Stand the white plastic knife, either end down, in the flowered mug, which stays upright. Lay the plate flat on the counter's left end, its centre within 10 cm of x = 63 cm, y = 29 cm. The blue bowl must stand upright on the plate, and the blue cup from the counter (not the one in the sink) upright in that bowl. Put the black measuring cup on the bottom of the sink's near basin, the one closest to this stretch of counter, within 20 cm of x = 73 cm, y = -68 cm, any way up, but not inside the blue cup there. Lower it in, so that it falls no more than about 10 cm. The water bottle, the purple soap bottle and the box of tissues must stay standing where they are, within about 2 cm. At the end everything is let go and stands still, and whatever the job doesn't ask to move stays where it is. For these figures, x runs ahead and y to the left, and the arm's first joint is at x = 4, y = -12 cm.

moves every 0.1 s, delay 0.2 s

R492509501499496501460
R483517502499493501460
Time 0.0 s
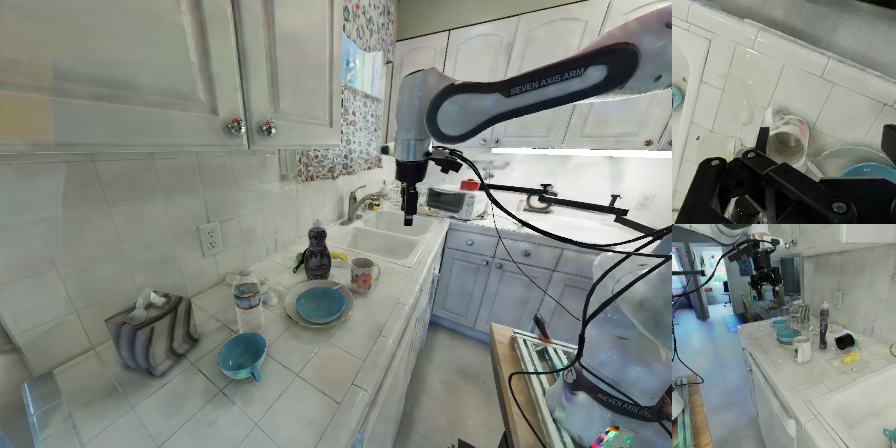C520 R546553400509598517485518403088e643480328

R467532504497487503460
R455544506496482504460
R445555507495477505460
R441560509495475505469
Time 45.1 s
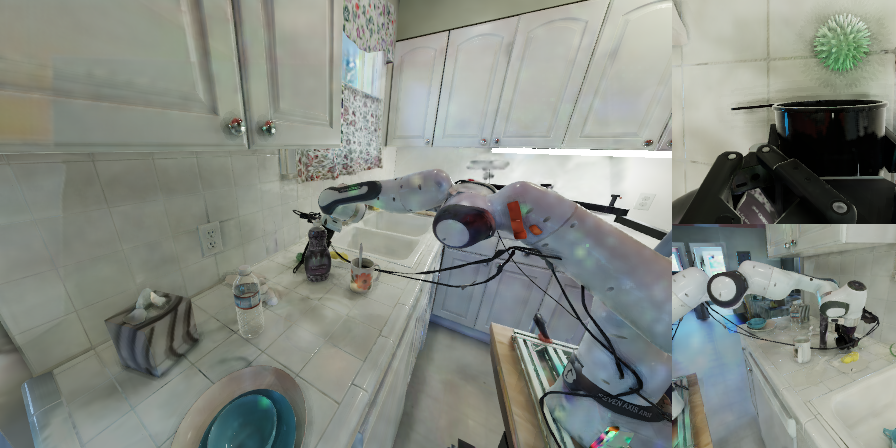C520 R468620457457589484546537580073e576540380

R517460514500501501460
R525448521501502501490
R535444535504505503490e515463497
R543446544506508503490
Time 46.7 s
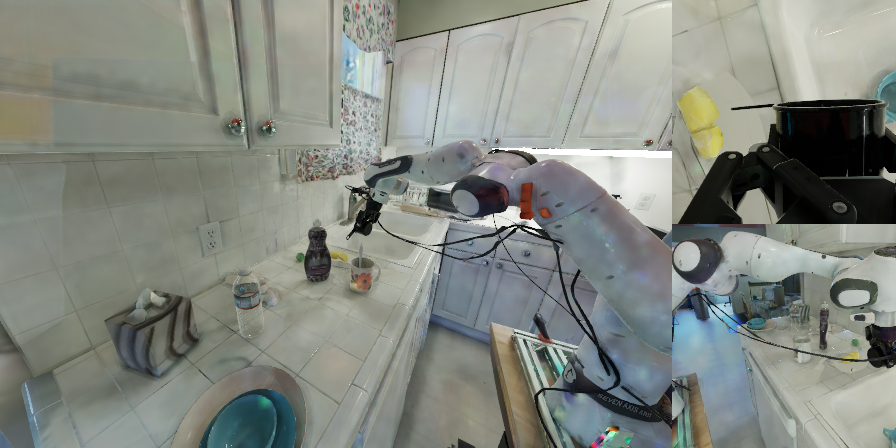C520 R529601502466594506570521569073e592522386

R573543516501511485490
R567553515501512485490
R555567512501511486490
R545576511502510488490e486534509
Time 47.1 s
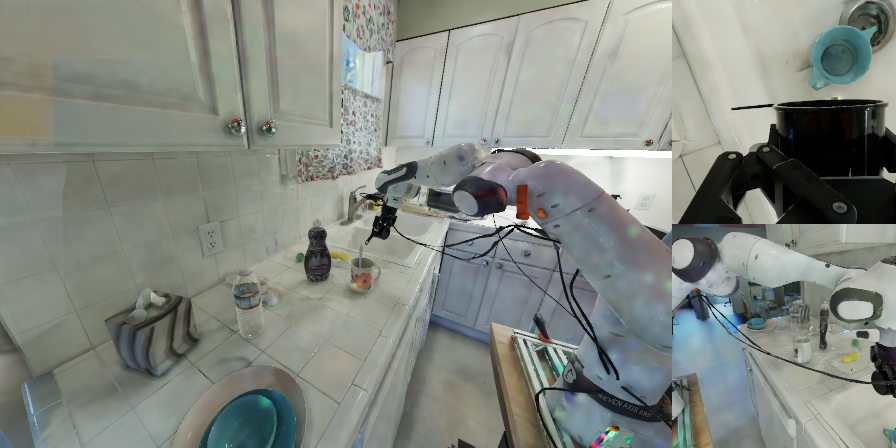C520 R553610508478597508578512562073e594523388

R531583509502507490490e485542511
R519586508502506493490
R508582506503503495490
R501577507503502497490
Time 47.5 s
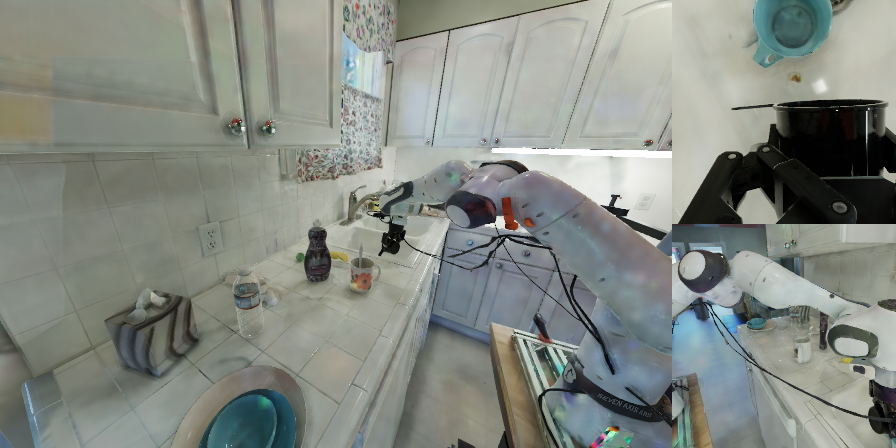C520 R567633510489599509583504555073e592532391

R496560508503501499490
R494546509
R494525511
R494509511
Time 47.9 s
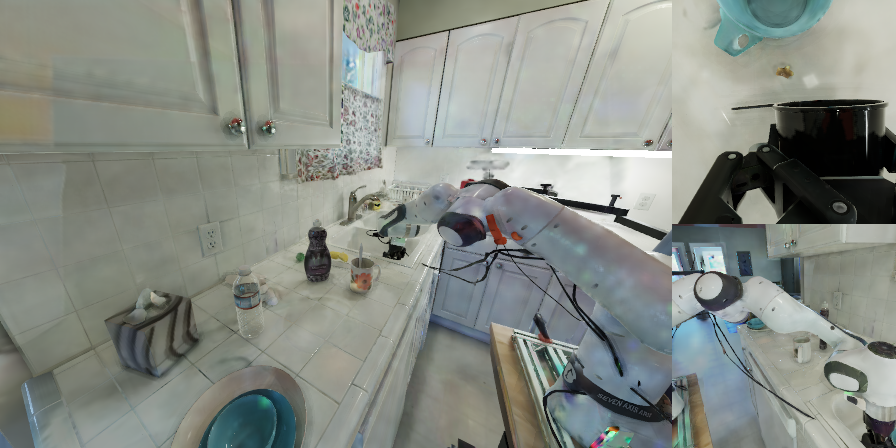C520 R569657509494599509585501553073e589544394

R494500511
R493497510
R494498508
R494499506
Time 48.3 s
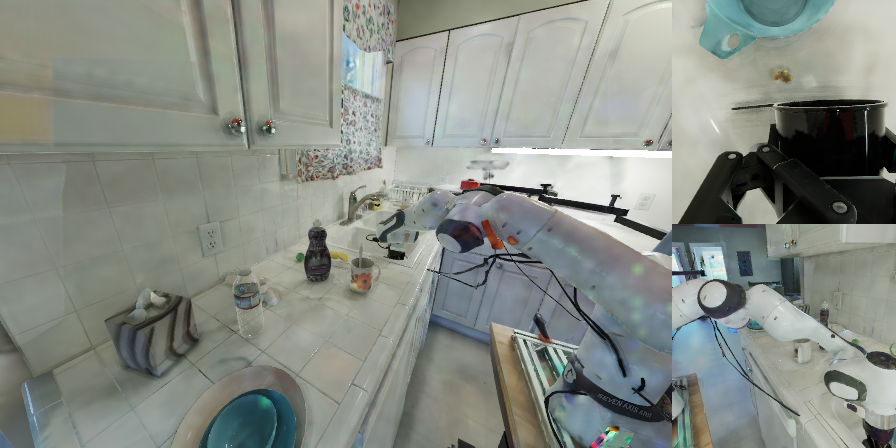C520 R569661510494599510585500553073e589548395

R496501505
R497501504
R499502502
hold
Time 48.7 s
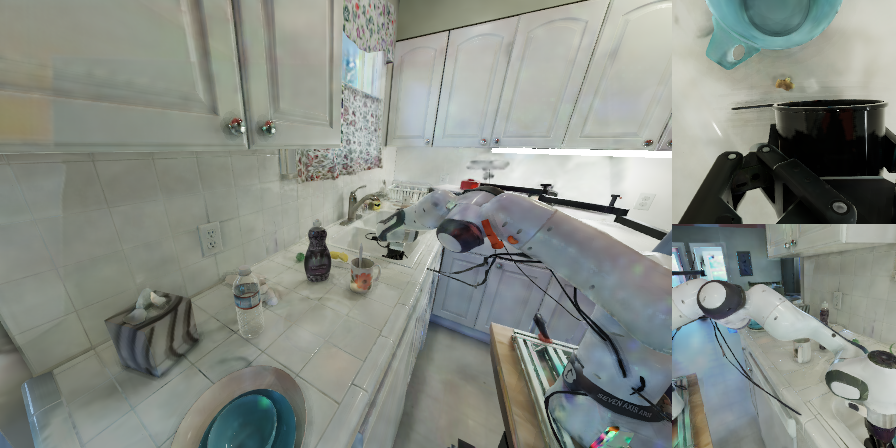C520 R568661511492599511585501553073e590549396

hold
hold
hold
hold
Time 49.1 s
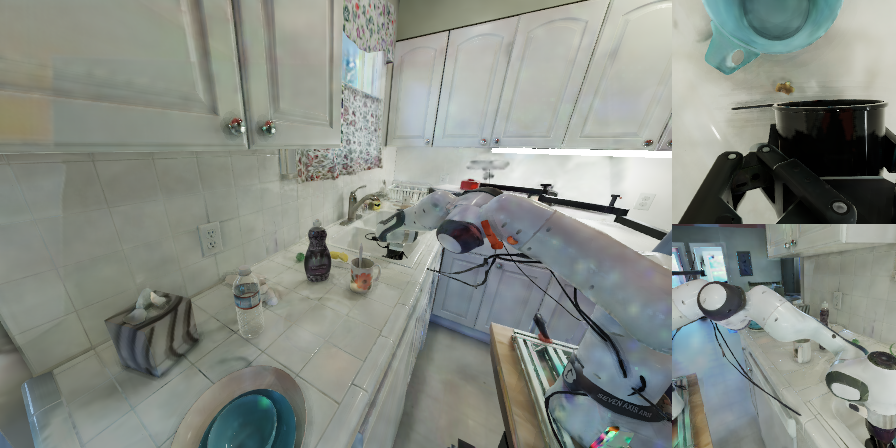C520 R568661512492599511585501553073e590549396

R501499500500499499515
R501499499500499499515
R501499499500499499515
R501499499500500499509
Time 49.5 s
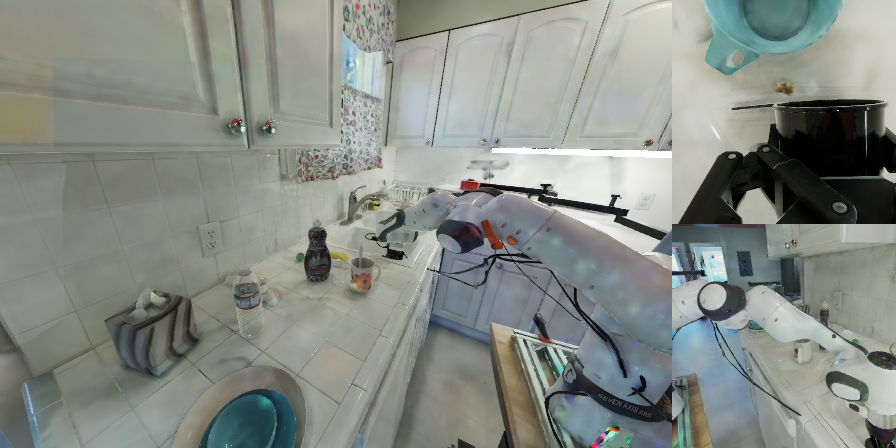C520 R567661512492599512585501553076e590549396

R502485498
R503471496
R504447494
R505428490
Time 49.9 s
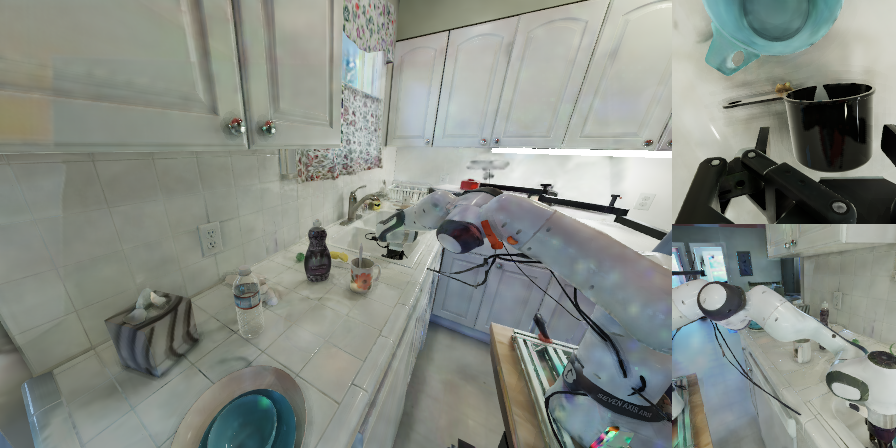C520 R567660512492599512585500553088e590548396

R505412485
R504404480496501500500
R504405478495501501500e499443473
R504410477495501501500e501449474
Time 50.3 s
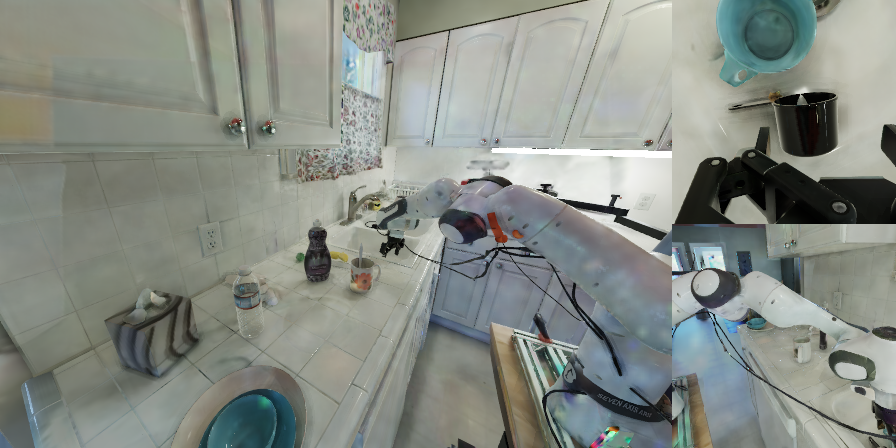C520 R567641516493599516584497554088e590540393

R505428477495501501500
R504445479495501500500
R505470480495501500500
R504487482496501500500
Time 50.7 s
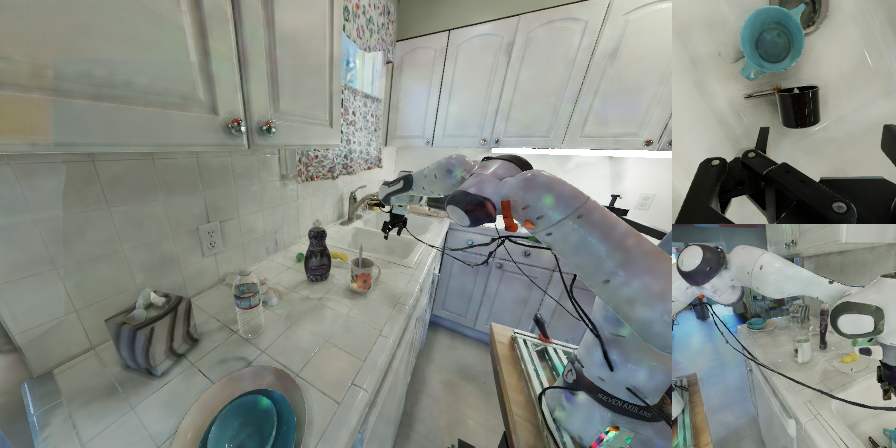C520 R567614515493599515584498554088e591527388

R504498484496501500500
R504501484496501500500
R503500485496501500500
R502499486496501500500
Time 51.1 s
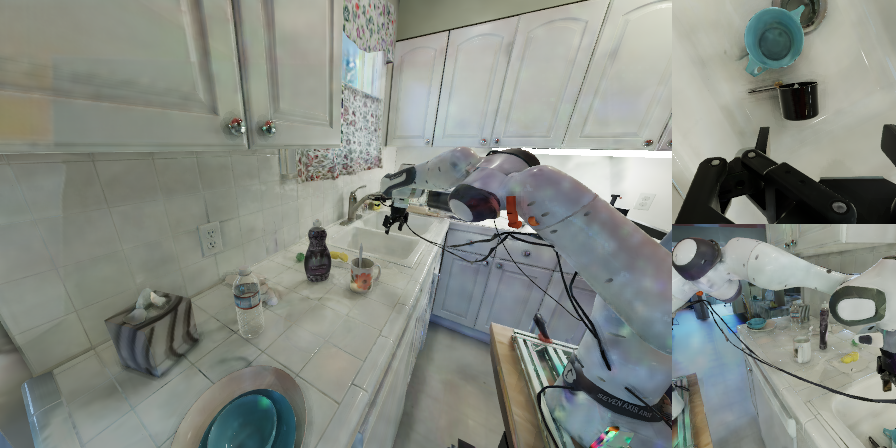C520 R568609514492599514584499554088e592524387

R502498488
R501496491
R501496494
R500497497
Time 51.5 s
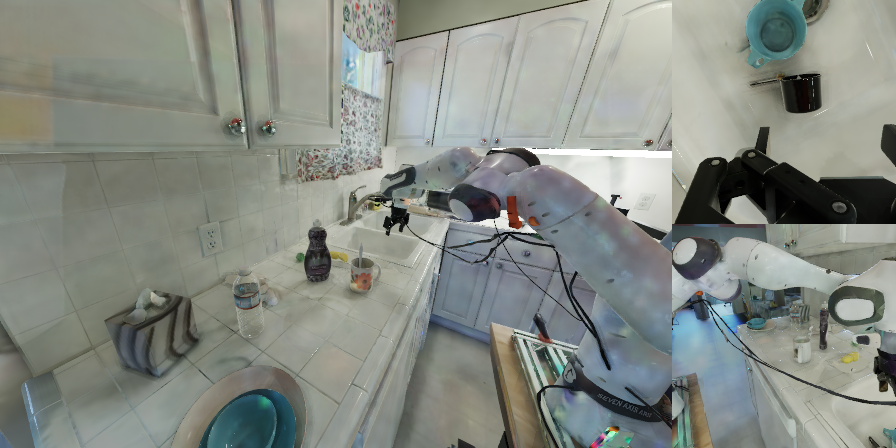C520 R568609511493599512585500553088e591524386

hold
hold
R500502501
R500502501
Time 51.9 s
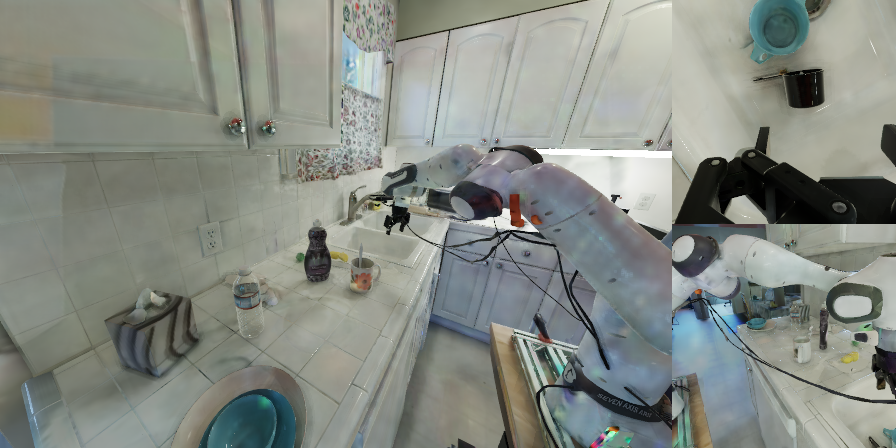C520 R569608510492599511585501553088e592522386

R500501502
R499501502
R499501502
R499501502
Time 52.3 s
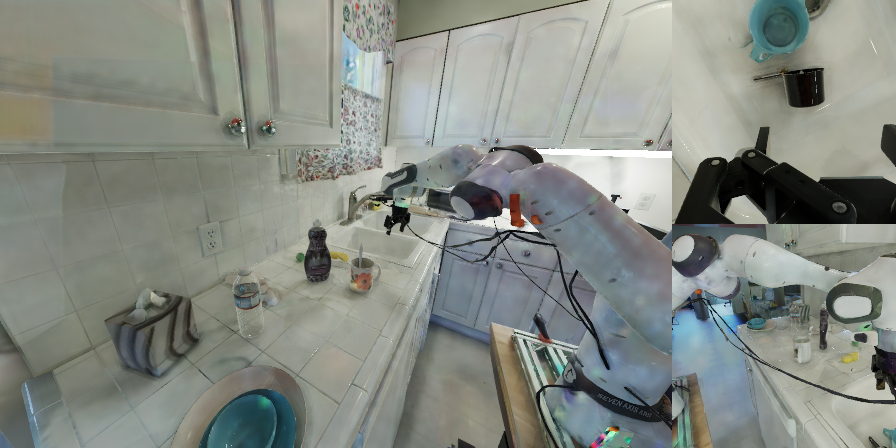C520 R569608510492599511585501553088e592522386

R499501502
R499501502
R499501502
R500501502
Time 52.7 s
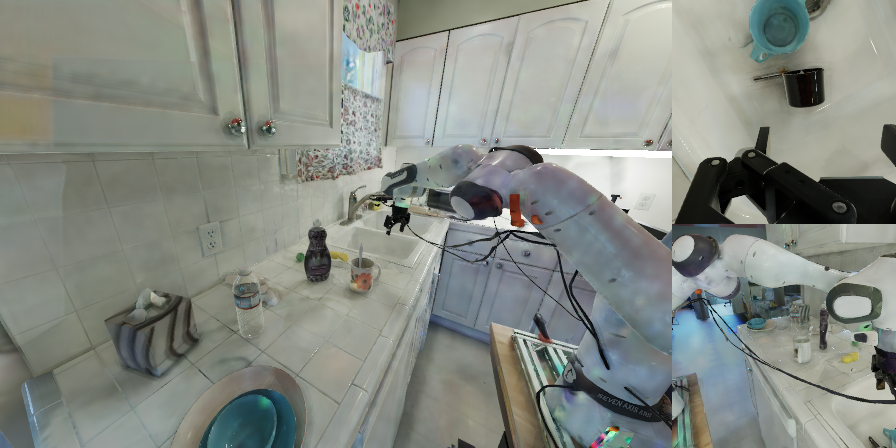C520 R569608510492599511585501553088e592522386

R500501502
R500501502
R500501502
R500501502
